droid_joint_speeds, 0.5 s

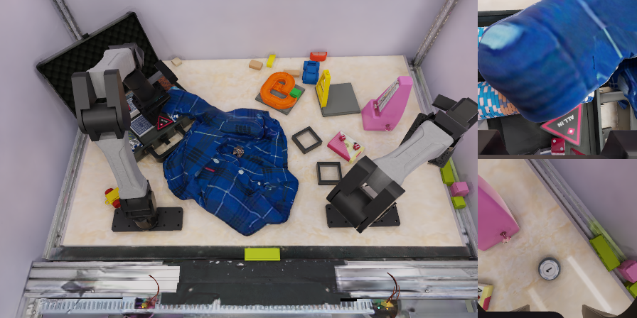R joints -53 51 42 -50 -9 -15, 130 -450 116, 44 -31 -84, -58 -81 0, 64. L joints 5 107 79 -62 16 59, 316 321 60, 0 -27 -96, -81 -57 15, 35. Camera -325 20 950, 48 2 -88, -1 -100 -3

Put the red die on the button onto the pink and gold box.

[0.00, 0.00, 0.00, 0.00, 0.00, 0.00, 0.13, 0.00, -0.01, -0.01, 0.01, -0.01, -0.01, 0.52]
